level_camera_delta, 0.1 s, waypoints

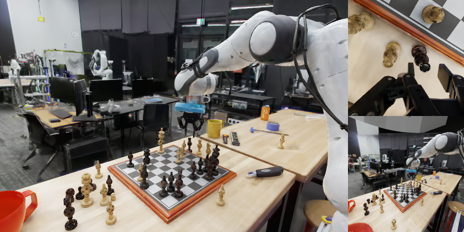R 94 324 908, 0 100 0, -95 0 31, 36. Camera 419, 1 25 97, 100 -4 0

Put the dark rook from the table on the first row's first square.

R500522498501500500501
